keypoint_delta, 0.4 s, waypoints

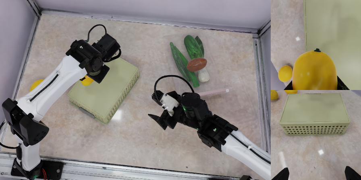R 93 755 190, -68 60 42, 53 0 85, 83. L -155 755 333, -19 94 28, 82 31 -47, 52. Camera 920, 1 95 32, 100 -1 0

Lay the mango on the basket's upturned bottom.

R500500500502500504498500496 L560509468495497511505496509
